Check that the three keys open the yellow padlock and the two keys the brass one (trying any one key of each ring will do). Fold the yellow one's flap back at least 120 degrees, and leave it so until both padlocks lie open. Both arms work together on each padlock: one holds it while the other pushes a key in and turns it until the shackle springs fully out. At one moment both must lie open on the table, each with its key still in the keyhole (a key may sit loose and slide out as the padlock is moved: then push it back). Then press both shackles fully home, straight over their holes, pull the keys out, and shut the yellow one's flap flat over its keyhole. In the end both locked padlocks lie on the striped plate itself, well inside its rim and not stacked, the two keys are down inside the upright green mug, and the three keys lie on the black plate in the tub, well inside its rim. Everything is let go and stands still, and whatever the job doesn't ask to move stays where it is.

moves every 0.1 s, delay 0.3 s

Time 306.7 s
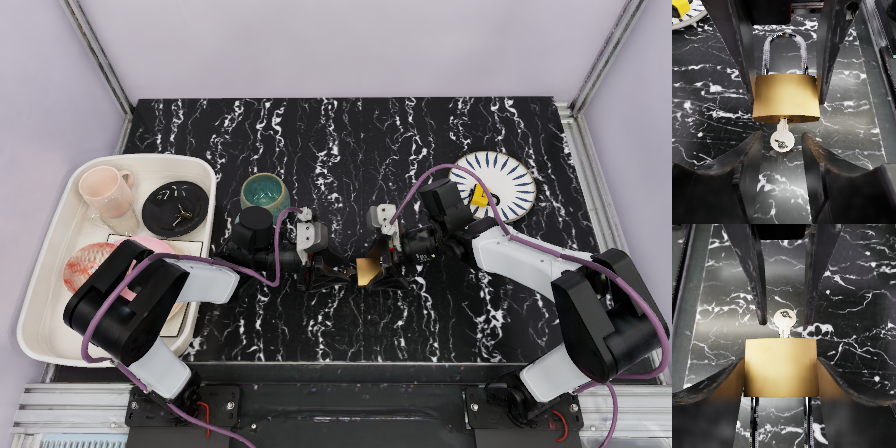C560 R507713348410544496498507600057 L501713349598519500501496400035

L500500500500500500478
L500500500500500500483
L500499500501500500483
L500499500501500500483
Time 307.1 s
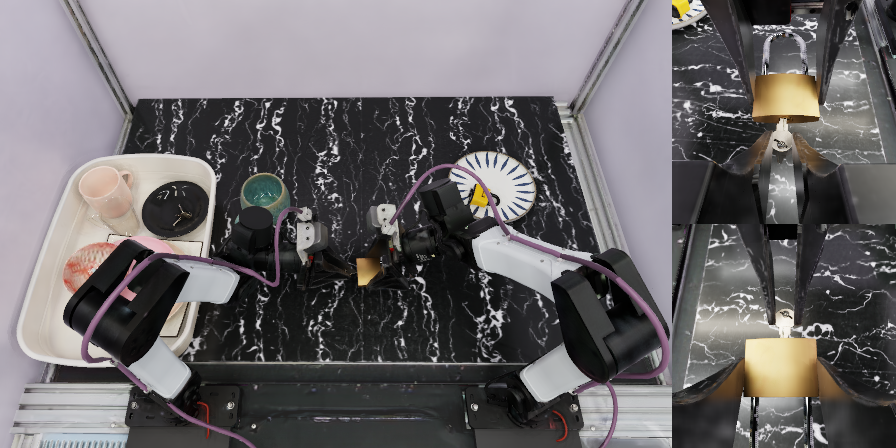C560 R507713348410544496498507600057 L501713348598519500501496400019

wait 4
L496499500
L493499500
L487499499
L484500498
L482500498
L482501499
R504502500 L482502498
R506504499497501498490 L481503497498502501490
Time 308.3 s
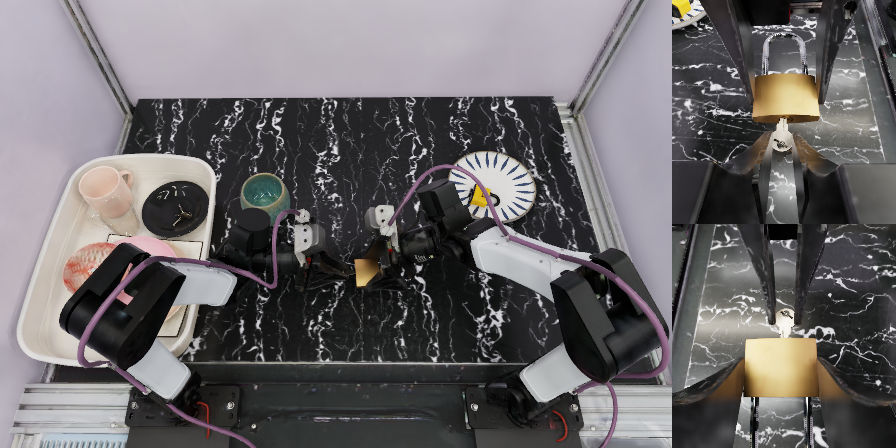C560 R506713348410543495497506600057 L500712348598518501501497400019

R507504499497501497490 L480504497497502501490
R508506499496502497490 L479506497496501501490
R510507500496503496490 L481508498496501501490
R511508500495503495490 L483509498495500501490
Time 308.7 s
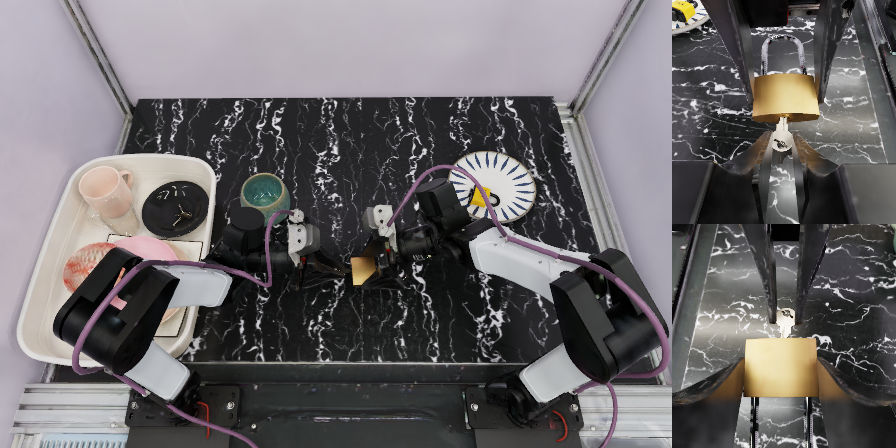C560 R505712348409541494495503600057 L498711348598518500500500400019

R512509501495504495490 L484509499495500502490
R513509501495504494490 L485510499495499502490
R513509501495504494490 L485510499495499502490
R513510501495504494490 L485510499494499502490
